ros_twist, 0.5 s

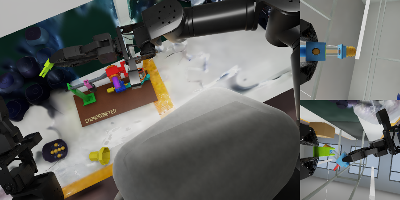R 428 204 369, 6 100 4, -11 -3 99, 21. L 401 398 403, 91 -3 42, 8 99 -11, 36. Camera 145 34 873, 19 -7 -98, -34 -94 0

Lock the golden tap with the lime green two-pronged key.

right_twist: {linear: {x: 0.000, y: 0.004, z: 0.002}, angular: {x: 0.00, y: -0.01, z: 0.00}}
right_gripper: {position: 0.000}
left_twist: {linear: {x: -0.001, y: -0.005, z: -0.001}, angular: {x: -0.09, y: 0.00, z: 0.00}}
left_gripper: {position: 0.000}
